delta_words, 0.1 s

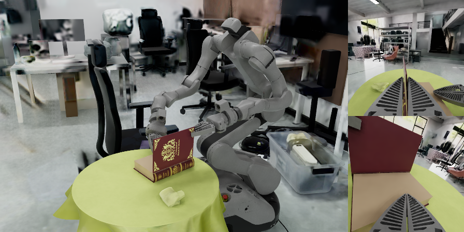R -87 693 1412, -1 40 -91, -95 -30 -12, 0. L 81 575 1359, -81 14 -56, -57 -2 82, 10. Camera 748, 0 34 94, 100 0 0

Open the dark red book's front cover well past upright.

R open 1 L right 22 down 7 near 30 tipaway 14 ccw 1 tipleft 12 close 1
